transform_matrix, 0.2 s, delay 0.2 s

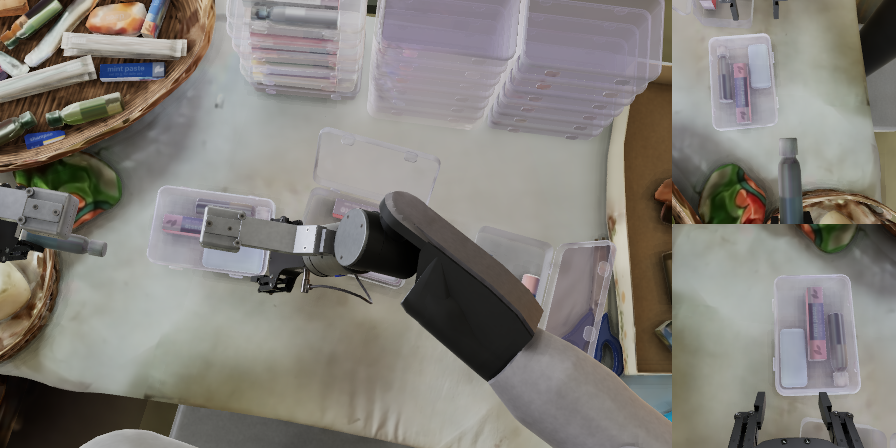R 306 99 102, -5 51 -86, 99 10 0, 50. L 248 363 165, 2 -26 -97, -100 -9 0, 22. Camera 166 -34 1118, 20 6 -98, 27 -96 0
right matrix: -0.086 0.995 -0.051 0.306 0.855 0.101 0.509 0.099 0.512 0.000 -0.859 0.102; gripper: 0.050
left matrix: 0.084 -0.996 0.020 0.248 -0.962 -0.087 -0.260 0.363 0.261 0.003 -0.965 0.165; gripper: 0.022

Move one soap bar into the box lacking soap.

right matrix: -0.043 0.998 -0.034 0.323 0.856 0.055 0.514 0.047 0.515 -0.007 -0.857 0.095
left matrix: 0.084 -0.996 0.021 0.249 -0.961 -0.087 -0.261 0.363 0.262 0.002 -0.965 0.165; gripper: 0.011
